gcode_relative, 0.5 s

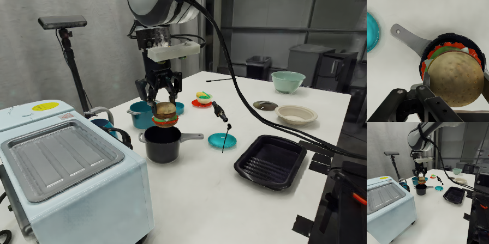R 680 29 168, -14 5 -99, 33 94 0, 61. Camera 294 502 435, 50 -74 -46, -84 -55 -3

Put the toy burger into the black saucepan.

G91 G1 X2.3 Y5.8 Z-60.0 A0.1 B0.1 C0.0 S20.5
